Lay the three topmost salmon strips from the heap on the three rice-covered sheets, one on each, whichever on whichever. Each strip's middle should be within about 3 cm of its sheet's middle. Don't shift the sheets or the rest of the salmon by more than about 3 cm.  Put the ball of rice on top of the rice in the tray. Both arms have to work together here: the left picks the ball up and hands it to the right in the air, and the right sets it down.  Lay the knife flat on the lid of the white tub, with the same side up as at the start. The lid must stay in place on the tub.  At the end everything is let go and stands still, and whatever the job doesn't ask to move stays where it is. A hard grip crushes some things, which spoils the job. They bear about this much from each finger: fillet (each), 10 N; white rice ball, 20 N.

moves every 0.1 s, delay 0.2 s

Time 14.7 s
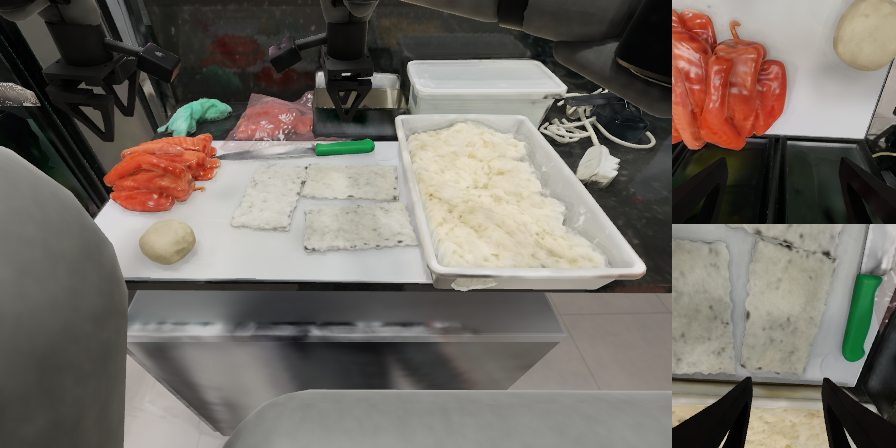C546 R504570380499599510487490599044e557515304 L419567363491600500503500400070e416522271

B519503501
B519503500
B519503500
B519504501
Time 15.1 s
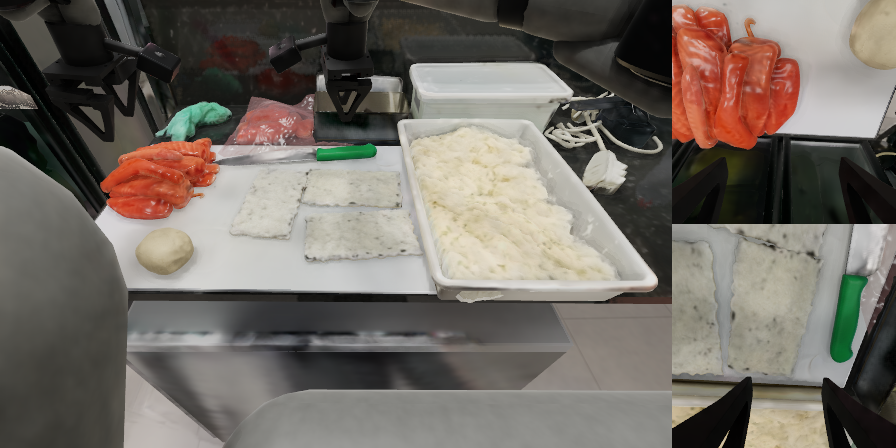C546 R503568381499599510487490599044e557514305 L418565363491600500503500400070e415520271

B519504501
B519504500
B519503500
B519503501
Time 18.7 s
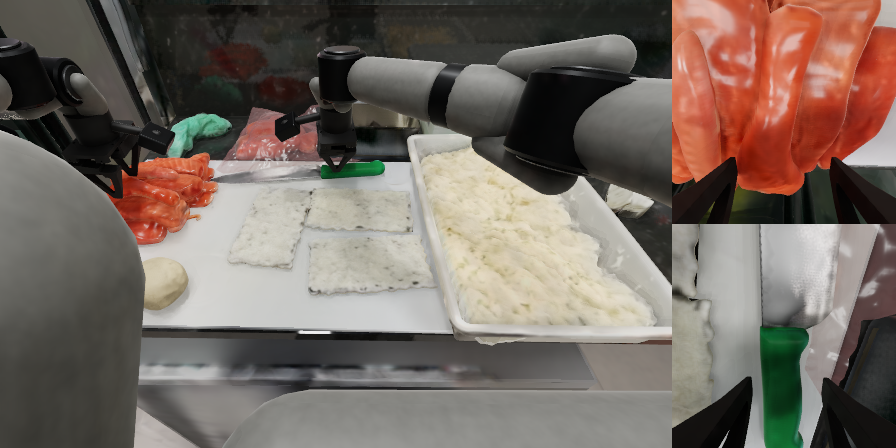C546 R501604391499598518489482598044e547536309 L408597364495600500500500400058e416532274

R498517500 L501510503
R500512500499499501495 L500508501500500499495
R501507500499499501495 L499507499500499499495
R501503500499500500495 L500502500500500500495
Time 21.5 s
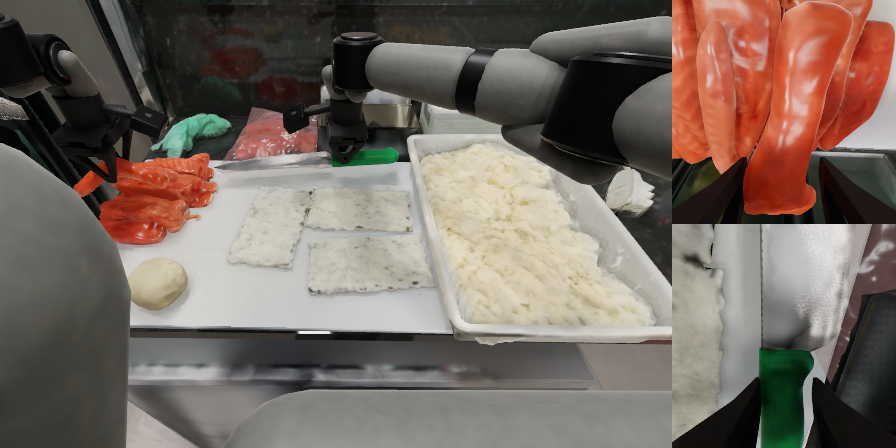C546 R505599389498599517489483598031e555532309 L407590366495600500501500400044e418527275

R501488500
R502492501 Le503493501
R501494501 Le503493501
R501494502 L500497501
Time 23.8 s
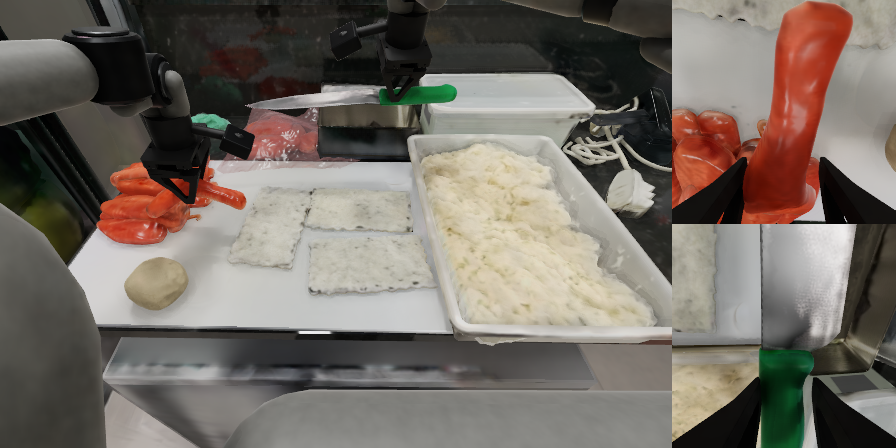C546 R530568392500596526492474596031e574516301 L445593353494600499503499400044e420520272

R570500524510504501500 L570500482
R572500525510504501500 L570500481501501499500
R573499525511504500500 L570501481
R574501524510505500500 L570501480500500500500
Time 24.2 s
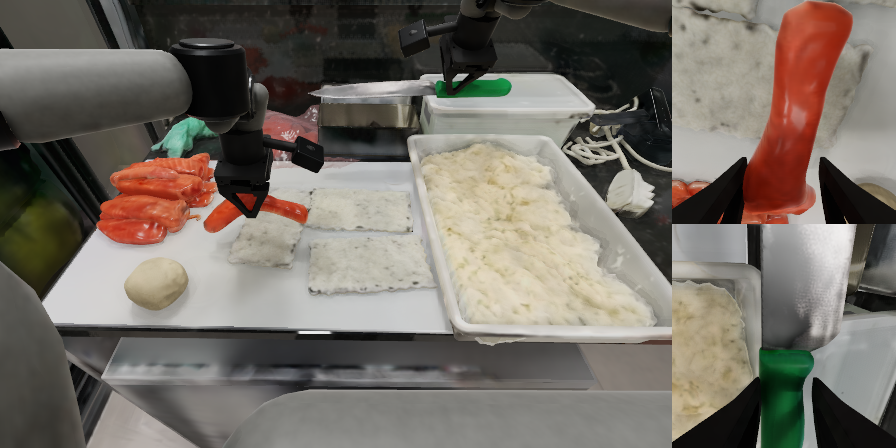C546 R556568401500593538497462592031e586518297 L471593346494600499505499400044e425522280

R573502524510505500500 L570502480
R571503524510504500500e511518501 L571502480
R562505521509503500500e507519504 L558508483
R555510517508503500500 L544514487500500499500
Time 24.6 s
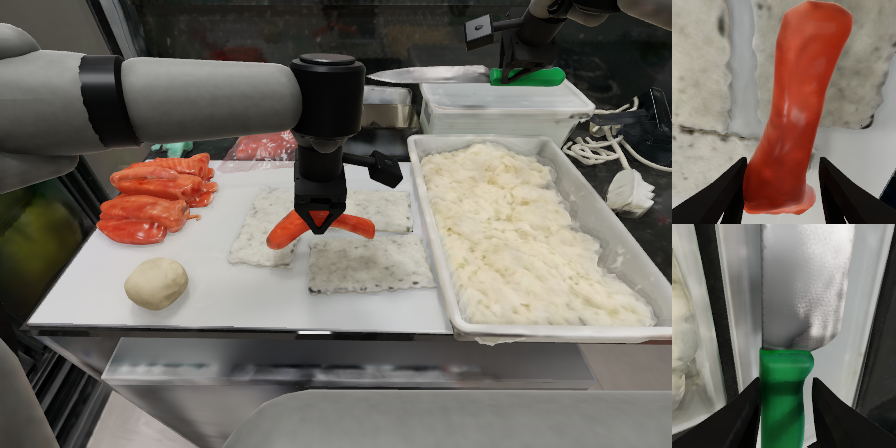C546 R584567411502586551502449586031e592522295 L498594338494600499507500400044e436526293

R536520513504502500500 L522525494
R521527512 L509534496
R503527510 L502530498
R494524507 L501520500
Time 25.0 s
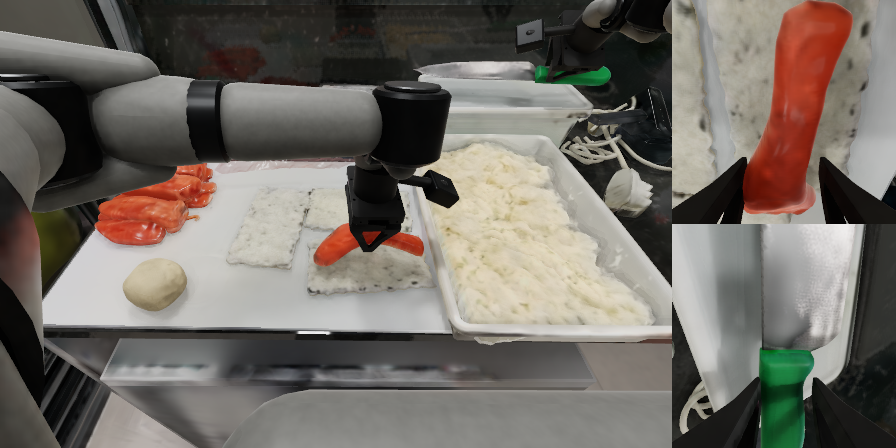C546 R607571417507581558507442581031e593527298 L513600334495600500505500400044e447533301

R495514504501498501514 L501509501500500500516e502502501
R498504502501499501514 L501503502501500500516e502496501
R500501501500499500510 L501500501500500500511
R501502500 L502499501
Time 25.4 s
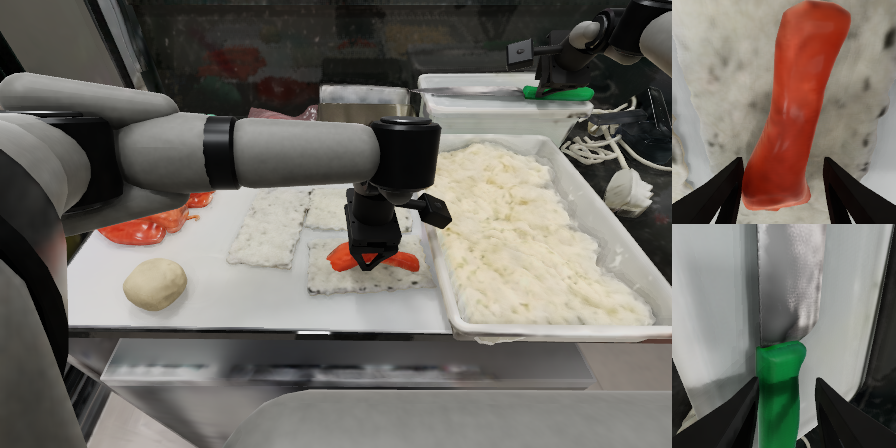C546 R605578419504581558506442581039e589531301 L512608333495600499507500400054e448539302

R501503500
R499503499 L502500500
R499503499
hold
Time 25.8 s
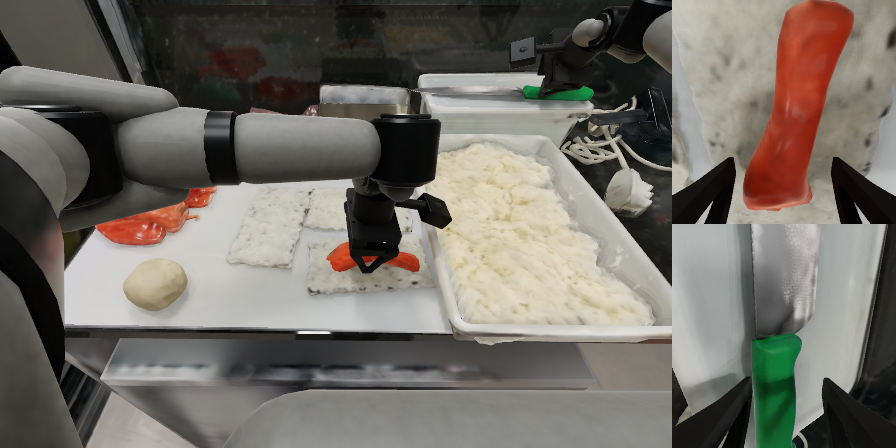C546 R607577419505581559505441581044e589531301 L512608333494600500507500400060e448538302

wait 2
R499487495 L500485500
R499475490 L500471500
R500462483501502501540 L484459507501500500495
R501454478501503501540 L468455514501500500495
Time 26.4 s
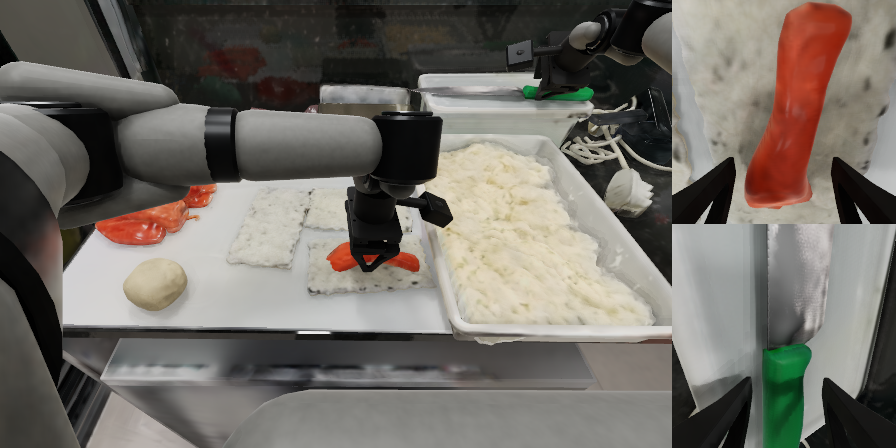C546 R604578418503582557504443582044e591530300 L513606333494600499506500400060e447535301

R496467472495503508530 L444470523501499501495
R491481469489504514510 L434484527501499500495
R486492465486505517500 L427493527500499500495e467476462
R480497462486505518500 L425495528500498501495e474481465
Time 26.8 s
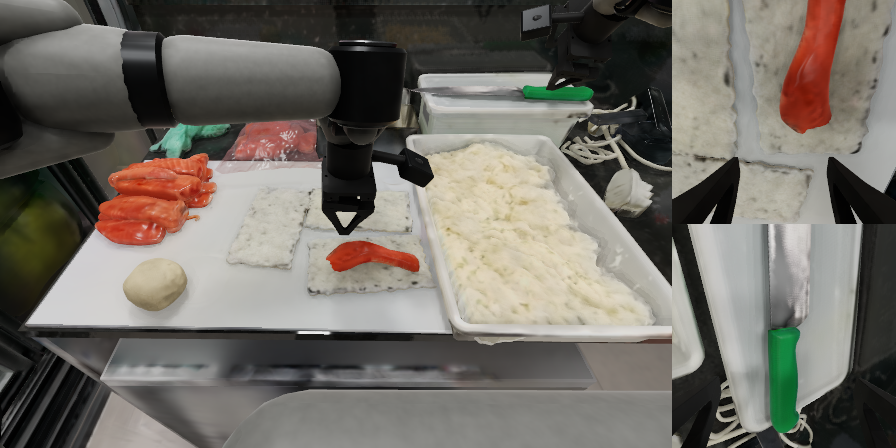C546 R601564409497584554511446584086e598522291 L501592340496600501503501400053e440522294

R479499461486505518500 L426493527500498501495
R481497461486505518500 L429492528501499501495
R481495462487505518500 L428493528501499501495
R480496462486505518500 L428494527500499501495
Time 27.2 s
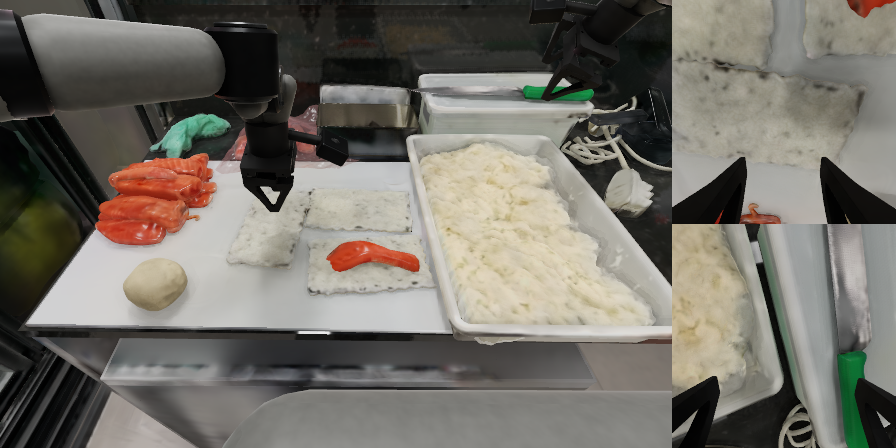C546 R592564394476590537527469591087e603518285 L474591350496600500502500400045e429516282

R479498461486505518500 L428498524499499501495
R479498461486504518500 L429498524
R480498462486504517500 L430497524
R482498464486504516500 L430498524499500500500
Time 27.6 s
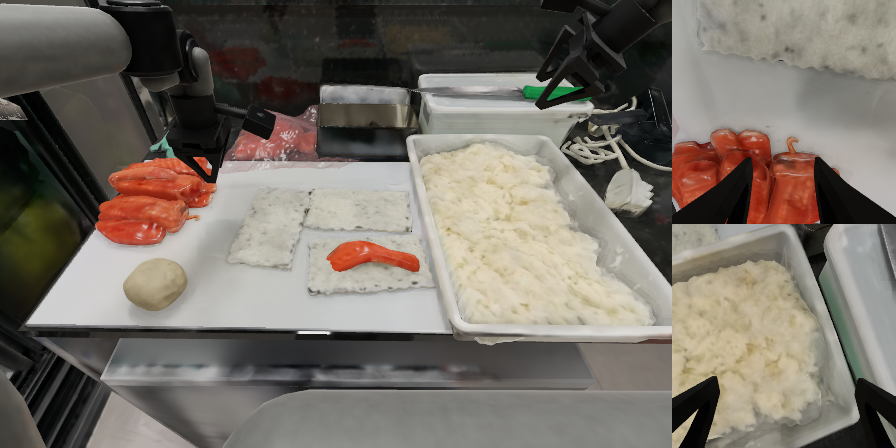C546 R582563379454586523537496593087e607516278 L447588363495600501501501400038e425517278

R486500471489503513500e510502487 L433500523
R490500479492503509500e508503490 L438502522
R497503489495502504500 L458515516
R500502496 L473527511
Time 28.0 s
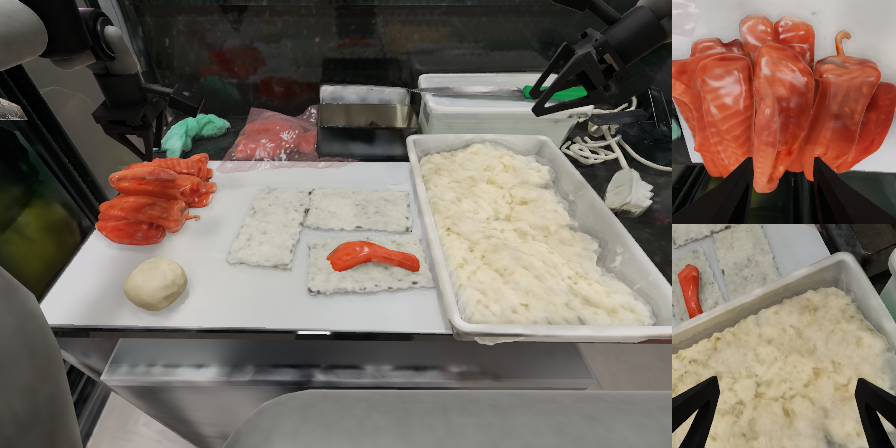C546 R574561367437577512539517590087e610515273 L418585373495600502501502400037e425521281

R501501499 L491534505
L499533502
L500518500
R501501498 L500506500
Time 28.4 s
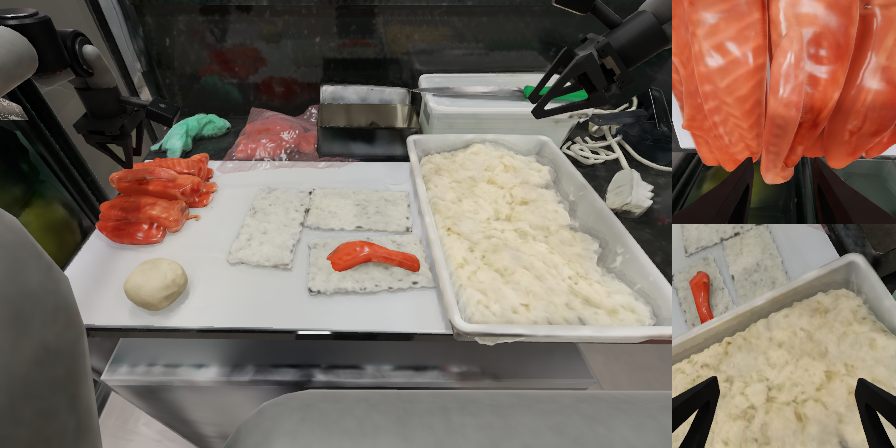C546 R573561366436576511539520590087e611515272 L408594377495600499502500400037e428528288

L498500500
L498499501
L498499501
L498499500
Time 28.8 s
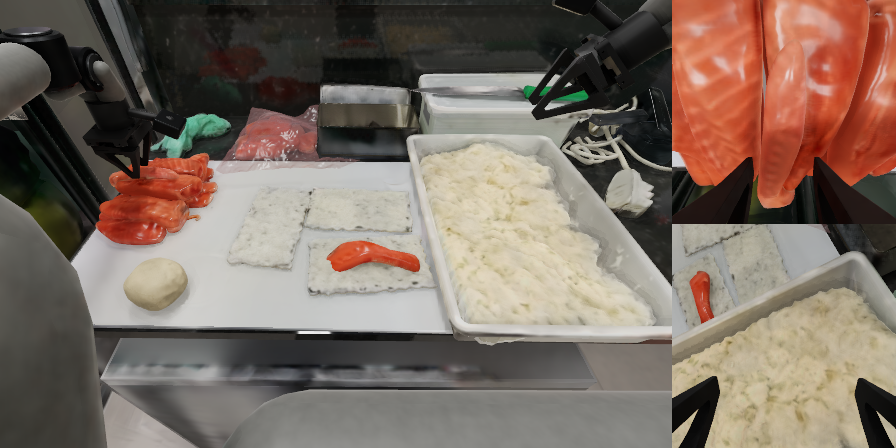C546 R574562366436576511540521589087e611515272 L409598377496600499501499400037e428530289

L499498501
hold
hold
hold
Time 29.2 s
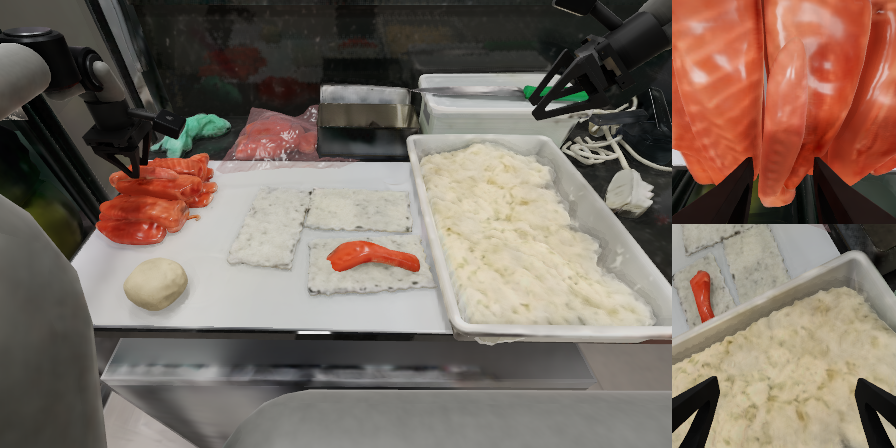C546 R574562365436576511540521589087e611515272 L408598377495600499501499400037e428530289

hold
L499501499
L499504498
L500507499
L500509499
L500510498500501500495
L500509498500501500495
L500505499499501500495
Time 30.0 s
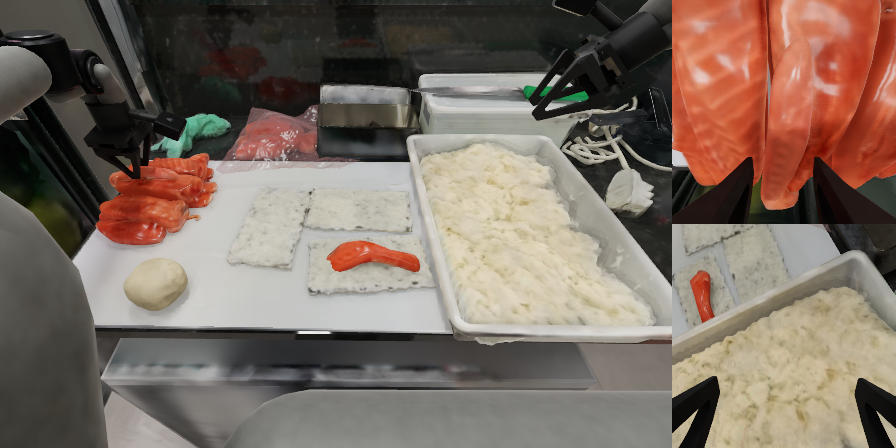C546 R574562365436576511540521589087e611515272 L408599377496600500501501400036e428531289

L500503498499500501495
L500502498499500500495
L500501498499500500495
L500501499499500500495
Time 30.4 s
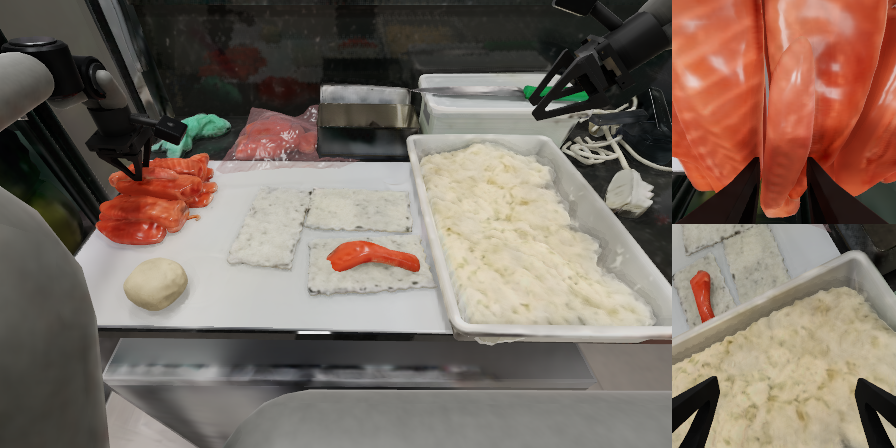C546 R574562365436576511540521589087e611515272 L408601377495600501500501400028e428531289

L500501498499500500495
hold
hold
hold
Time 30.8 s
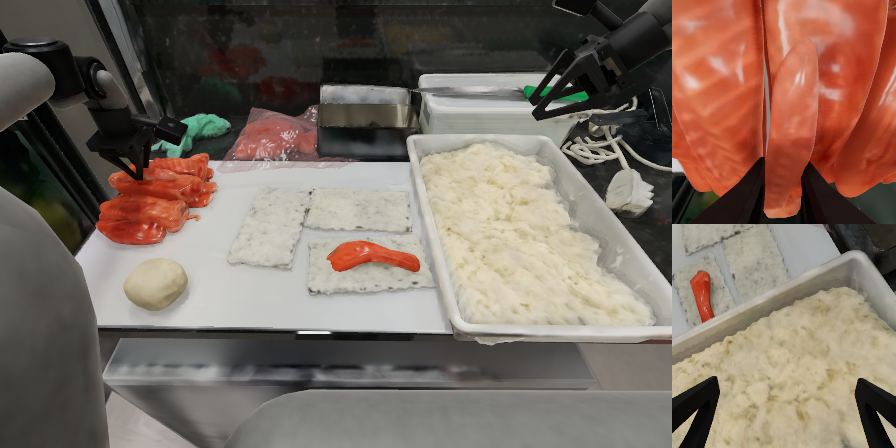C546 R574562365436576511540521589087e611515271 L408601377495600501500501400022e428531289

hold
L500497500
L500493500
L502474496
L504458492
L502463496
L497479501e501486496
L499495500e503493500
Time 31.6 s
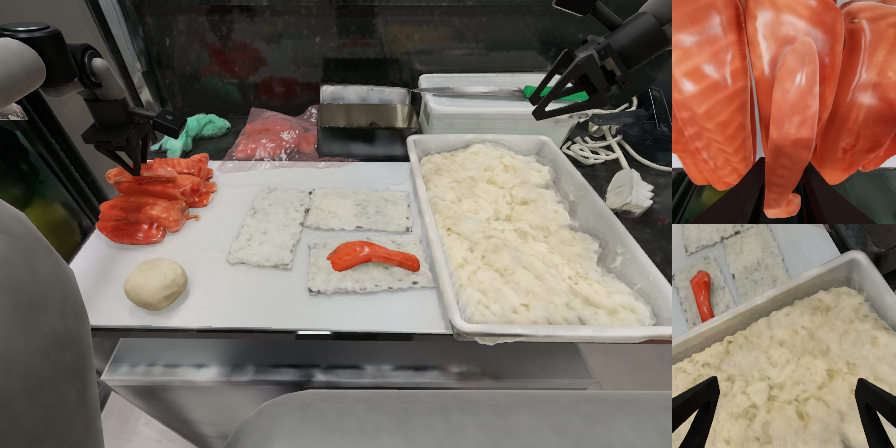C546 R574562365436576511540521589087e611515271 L410594375495600499499499400022e427528287

hold
L504498502
L503499502
L502499501
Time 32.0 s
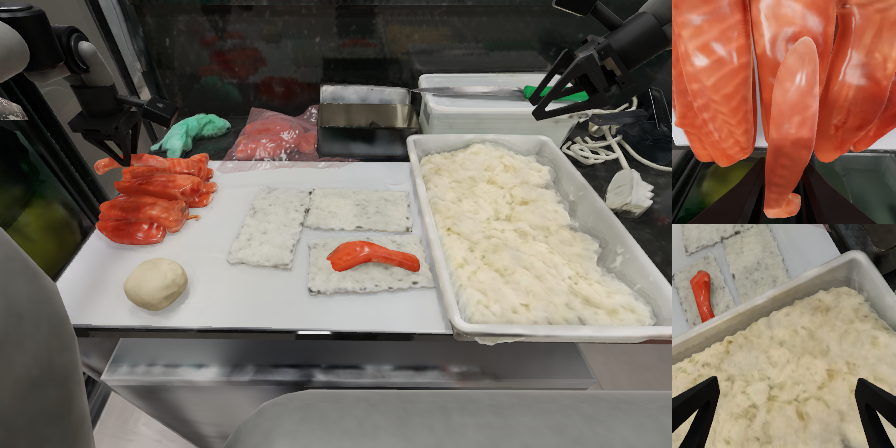C546 R574562365436576511540521589087e611515271 L408591374494600499501499400022e427525286

hold
hold
hold
hold
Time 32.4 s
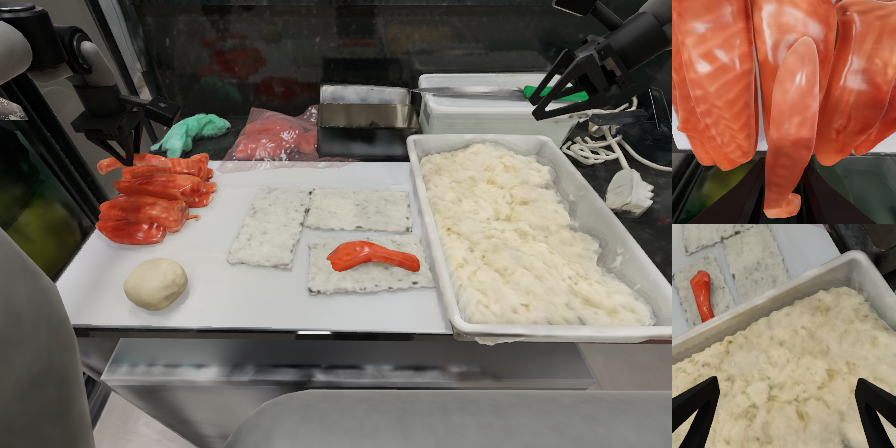C546 R574562365436576511540521589087e611515272 L409591375495600499500499400022e427525286

L513499499
L527500497
L550499496
L561497496502502500500
L567496495
L567496494
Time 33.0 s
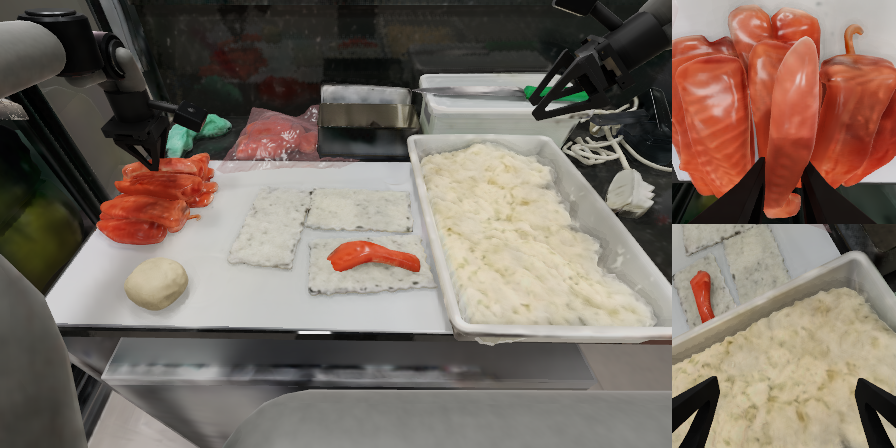C546 R574562365436576511540521589087e611515271 L424593373495600498500498400022e427523284

L568498494501501501500
L574499495501503500500
L576500494501503500500
L574500494
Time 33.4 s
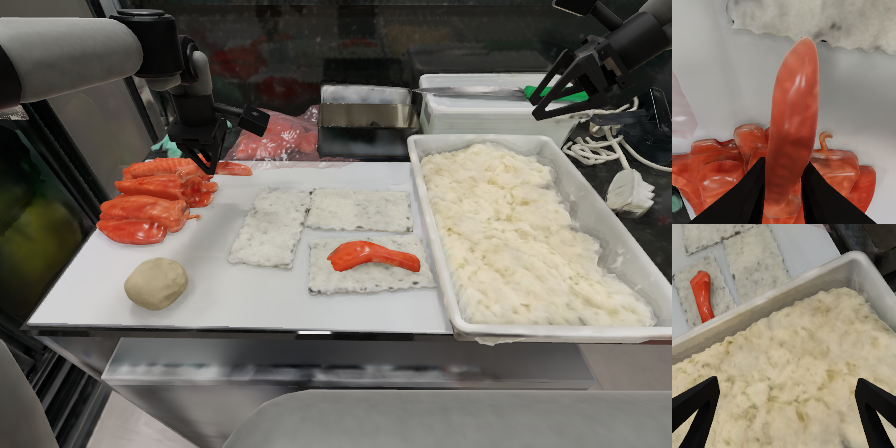C546 R574562365436576511540521589087e611515271 L450593370495600499499499400022e430520285

L575500494500503500500
L576500493500504500500
L575501492500503500500
L575502491
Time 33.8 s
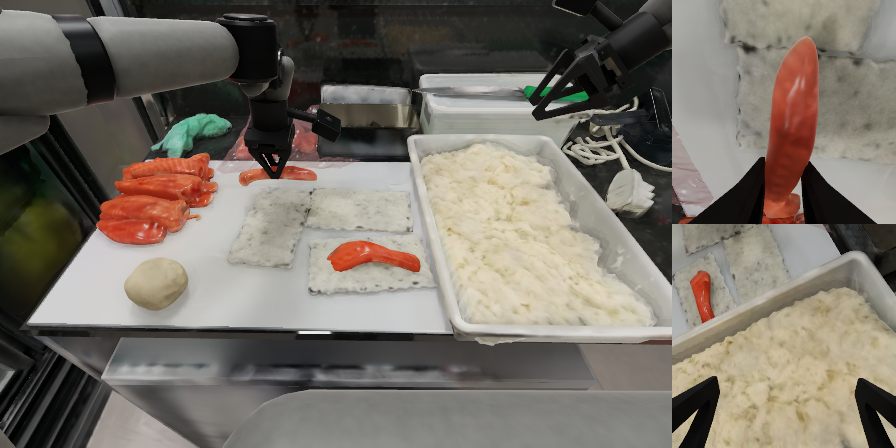C546 R574562365436576511540521589087e611515271 L478594368495600500497500400022e439521293

L562508493500503500500
L550513495
L525524498
L509533500
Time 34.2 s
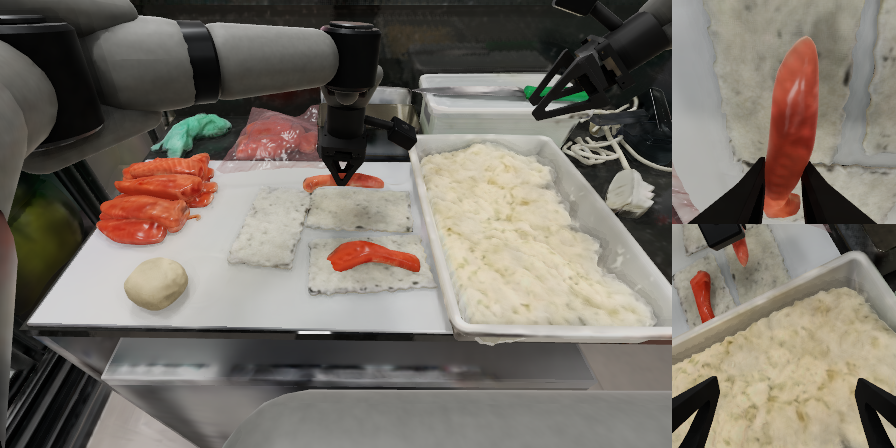C546 R574562365436576511540521589087e611515271 L506595365496600499493499400022e451525302

L500533499
L497524501
L499510502501500501517
L500503501501500501517
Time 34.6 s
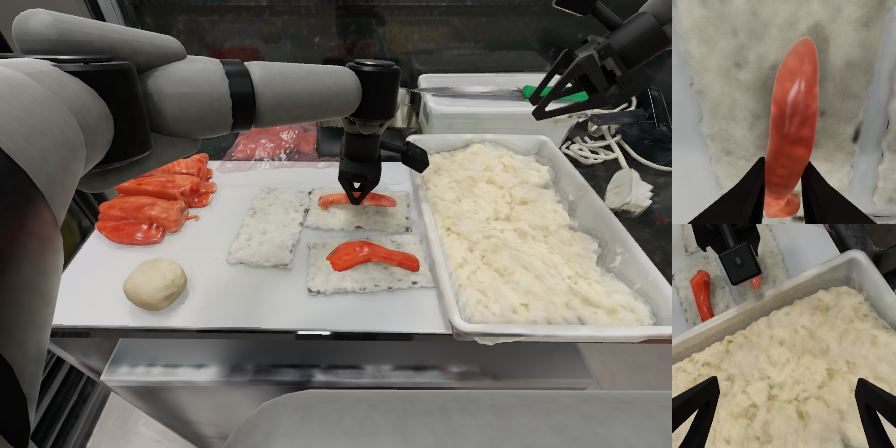C546 R574562365436576511540521589087e611515272 L510606364496600499494499400022e456530305

L499500502501500501510
L498500502
L497500502
L498500501
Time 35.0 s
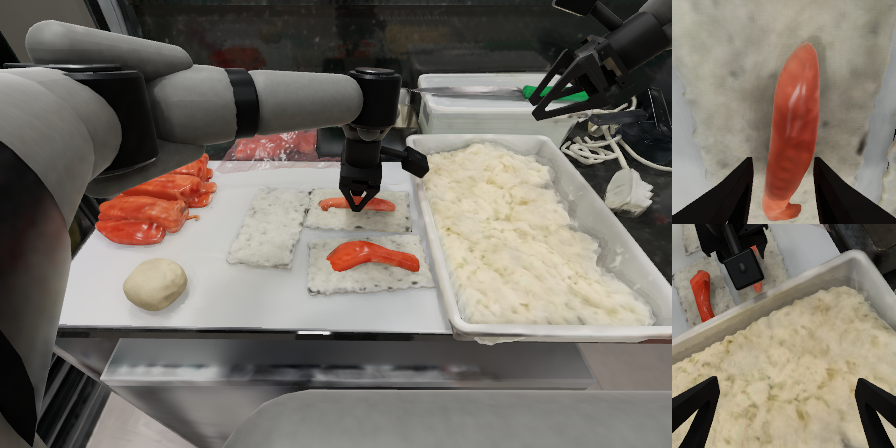C546 R574562365436576511540521589087e611515272 L510608364495600499494499400038e456532305

hold
hold
hold
hold
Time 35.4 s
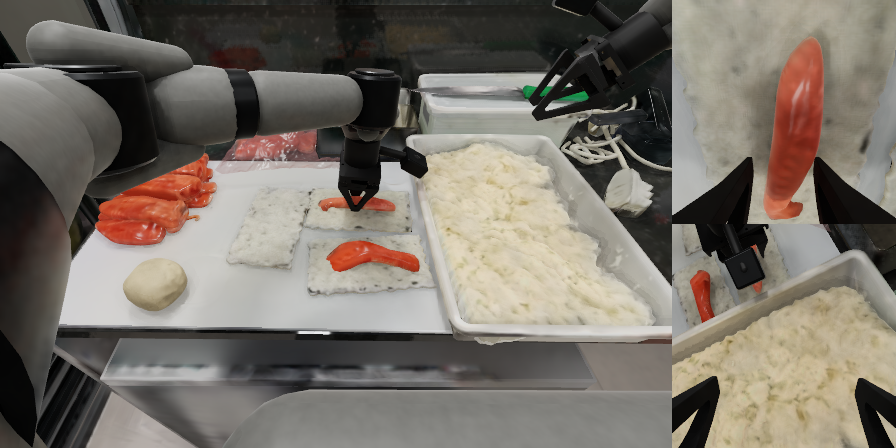C546 R574562365436576511540521589087e611515272 L510608364495600500494499400038e456531305

L499486500
L499472500
L485459504501500500507
L469453507500499500507
L445468513500497500505
L433483515500497500500
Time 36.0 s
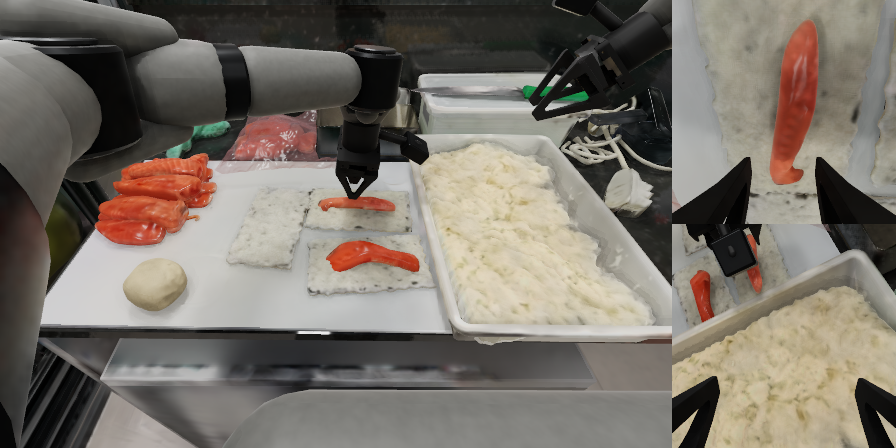C546 R574562365436576511540521589087e611515272 L507598365493600501493501400042e454526303

L426493514500497501500
L426496513499497501500
L426496515499497501500
L426494516500497501500
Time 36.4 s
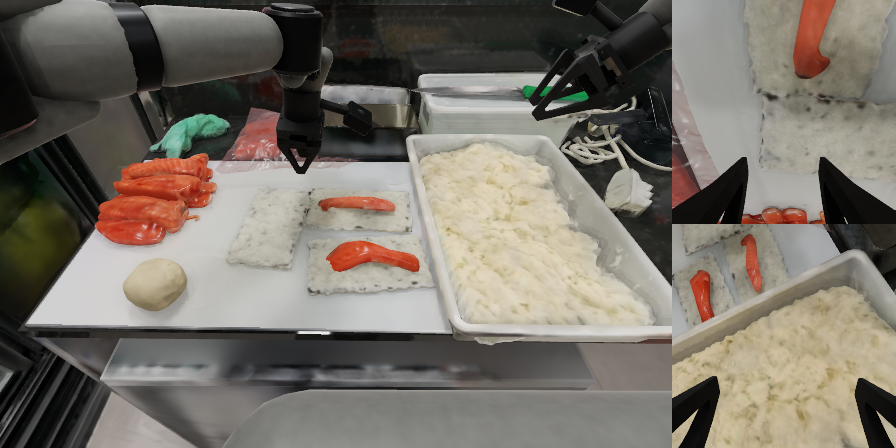C546 R574562365436576511540521589087e611515272 L483591372492600503495503400044e443520296

L427495514500497501500
L427496513500497501500
L427496513499497501500
L428496513499497501500
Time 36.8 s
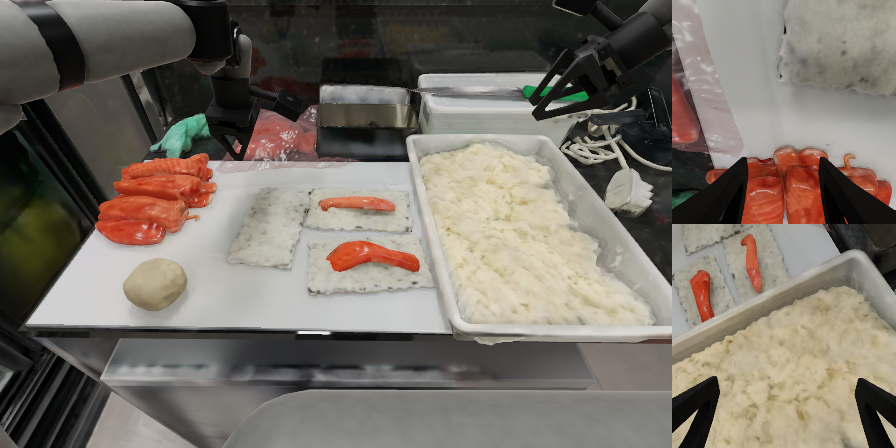C546 R574562365436576511540521589087e611515272 L455588379491599504498504400044e436520291

L431497512499497501500
L434500511499498501500
L454513508
L474525505499500500500
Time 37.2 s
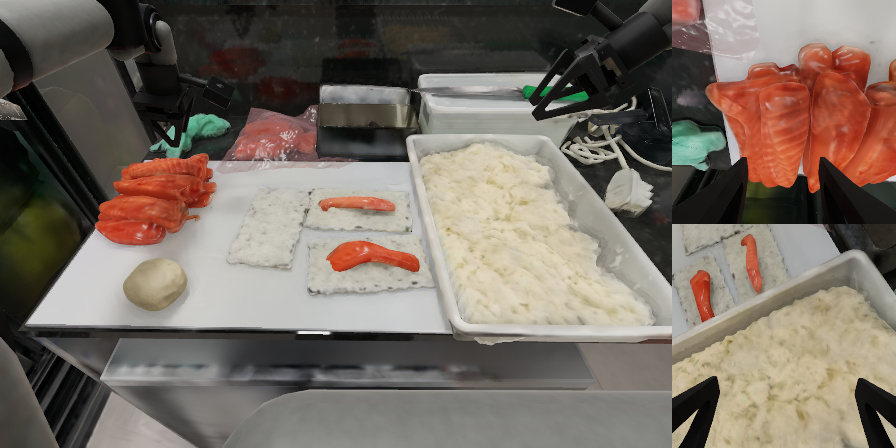C546 R574562365436576511540521589087e611515272 L425586386488599505503506400044e434523292

L494533503
L502532502e509512510
L502517501e507505506
L502505500
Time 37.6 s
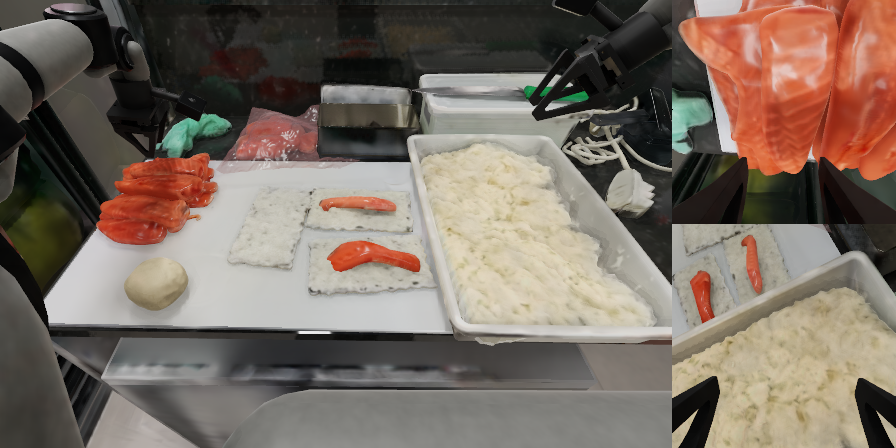C546 R574562365436576511540521589087e611515271 L413594387487599504504504400044e437528296

L504498501
L504497502
L503497502
L503497502
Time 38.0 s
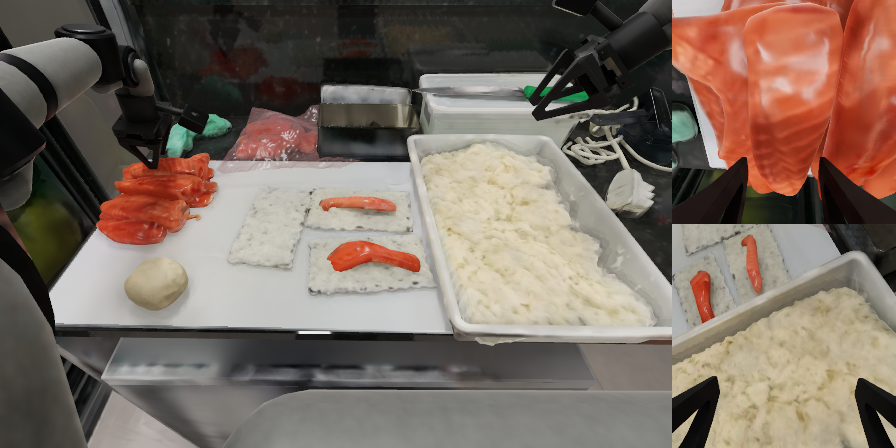C546 R574562365436576511540521589087e611515271 L413599386486599502504503400044e438530297

L503497502
L502498501
hold
hold
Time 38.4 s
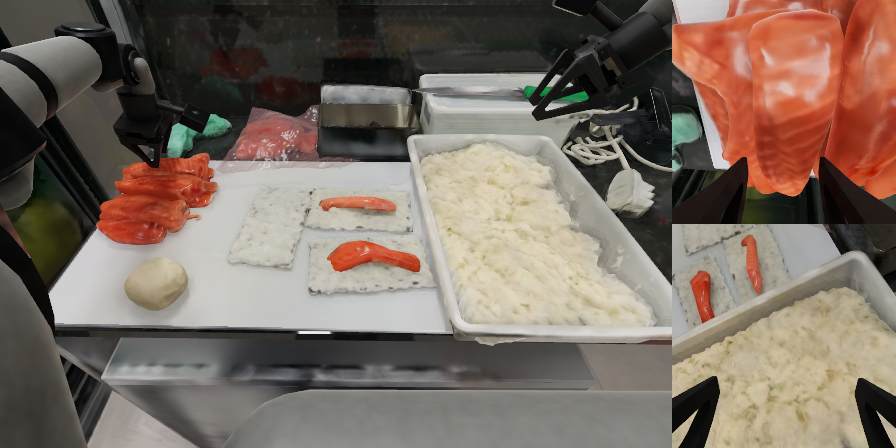C546 R574562365436576511540521589087e611515271 L413599387487599503504503400044e438530297

hold
L500502501
L500505502
L500509501
L499512500
L497512498499500501495
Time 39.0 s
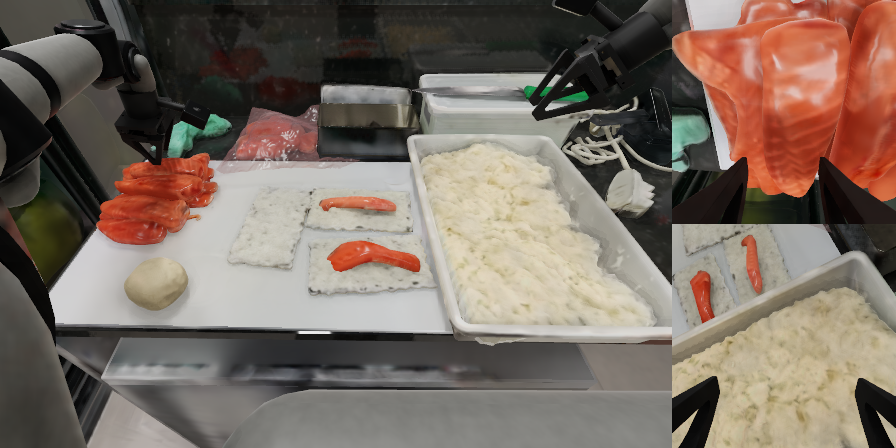C546 R574562365436576511540521589087e611515271 L414598388488599504504504400044e439530298

L497511497499500501495
L497506498499500501495
L497504499500500501495
L497503499499500501495
